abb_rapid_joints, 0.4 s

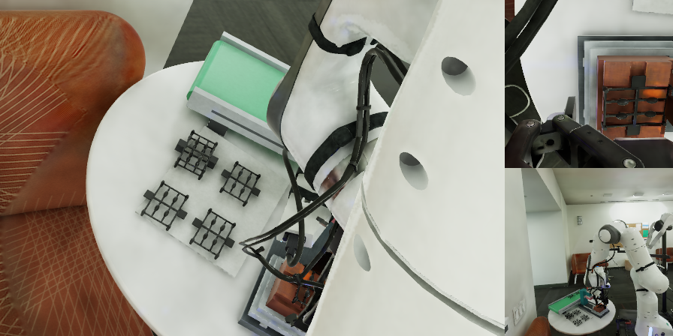R joints 14 21 -49 -152 47 160 50, 281 -277 63, -1 1 -100, 78 -63 -1, 86. Camera 0 197 702, 52 -50 -69, -30 -86 40
MoveAbsJ [14.3,21.1,-49.1,-152.5,46.7,160.1,50.1], vmax, fine, tool0;
g_MoveTo 85.6;

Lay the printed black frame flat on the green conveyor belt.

MoveAbsJ [12.7,22.5,-47.7,-150.3,47.4,159.8,49.8], vmax, fine, tool0;
g_MoveTo 84.7;
